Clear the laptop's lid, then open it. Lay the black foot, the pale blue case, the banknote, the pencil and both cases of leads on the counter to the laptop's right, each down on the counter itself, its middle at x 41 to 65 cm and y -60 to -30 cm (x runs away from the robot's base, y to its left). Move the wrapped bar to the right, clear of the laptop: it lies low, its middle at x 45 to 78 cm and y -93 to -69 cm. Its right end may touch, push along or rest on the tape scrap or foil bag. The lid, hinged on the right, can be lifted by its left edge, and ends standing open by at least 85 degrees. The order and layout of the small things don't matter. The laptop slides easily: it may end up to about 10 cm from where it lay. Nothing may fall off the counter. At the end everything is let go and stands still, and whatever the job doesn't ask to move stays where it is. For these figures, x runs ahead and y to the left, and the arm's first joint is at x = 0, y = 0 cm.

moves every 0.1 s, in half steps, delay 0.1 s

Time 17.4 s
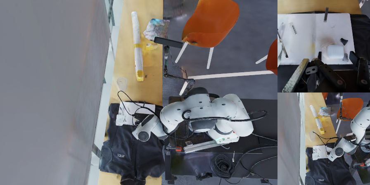C563 R511878383506582557599500490070e574728347

R507500476
R504498483498502500500
R505502487
R505502487496502499500
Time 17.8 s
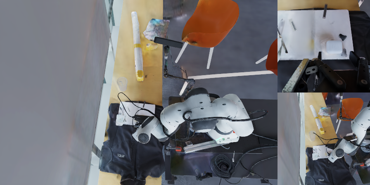C563 R512878379506583556599500489070e575727346

R505502485
R503500487
R505500493
R503500497
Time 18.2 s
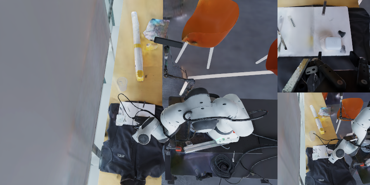C563 R512878377506584555599500489070e575727346

hold
hold
R504502501
hold
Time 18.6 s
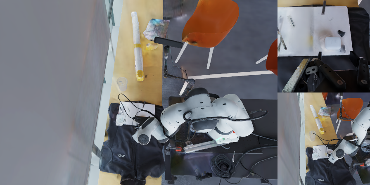C563 R512878377507584555599500488070e575727346

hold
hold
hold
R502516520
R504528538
